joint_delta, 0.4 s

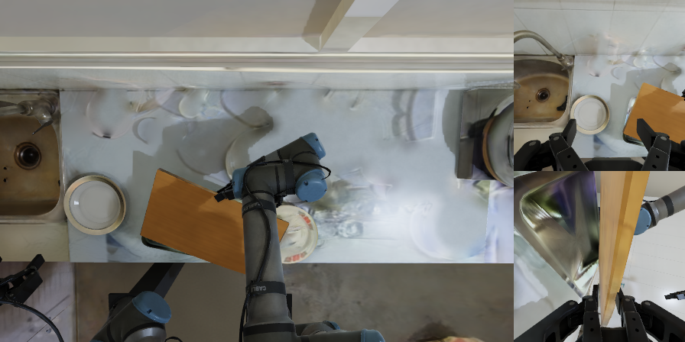R joints -84 -120 -99 -107 153 109, 456 -91 134, -49 84 -24, -29 11 95, 27. L joints -47 -55 -111 -86 72 40, 375 292 404, 45 -4 -89, 0 -100 4, 88. Camera 612 -198 1007, -10 0 -100, 0 -100 0

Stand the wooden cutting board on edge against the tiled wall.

R519612434655475624474
